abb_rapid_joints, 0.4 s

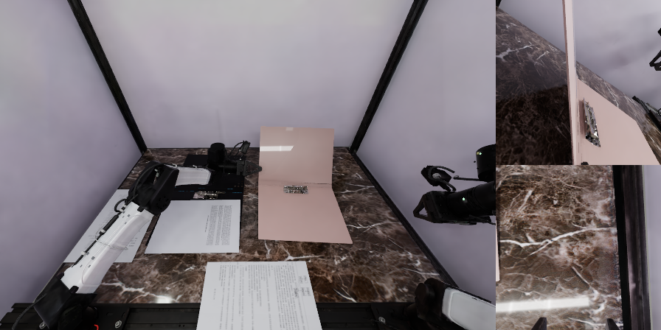R joints -23 54 53 -66 -9 -19, 198 -468 168, 41 -3 -91, -9 -100 0, 38. L joints -29 162 124 34 65 -33, 493 -41 71, -6 -100 -4, -79 2 62, 4. Camera -87 1 582, 76 0 -64, 0 -100 -1
T_ROB_R: MoveAbsJ [-23.4,54.0,53.1,-65.9,-8.6,-19.2], vmax, fine, tool0;
T_ROB_R: g_MoveTo 38.0;
T_ROB_L: MoveAbsJ [-29.1,161.9,123.6,34.5,64.8,-32.8], vmax, fine, tool0;
T_ROB_L: g_MoveTo 4.2;

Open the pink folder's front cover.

T_ROB_L: MoveAbsJ [-29.3,163.7,123.7,35.1,65.8,-33.3], vmax, fine, tool0;
T_ROB_L: g_MoveTo 0.0;
